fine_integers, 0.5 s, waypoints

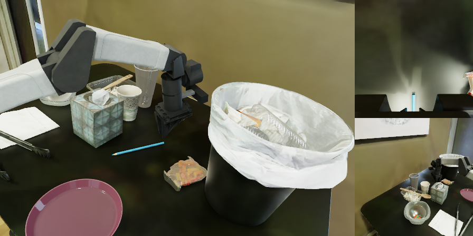R 513 -144 49, 21 -7 -98, -37 -93 -1, 19. Camera 55 -490 474, 71 46 -53, 62 -77 15
51263,-14418,4938,30356,-5778,3362,1935

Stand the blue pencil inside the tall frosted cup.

50908,-14354,1368,30346,-5914,3250,2003
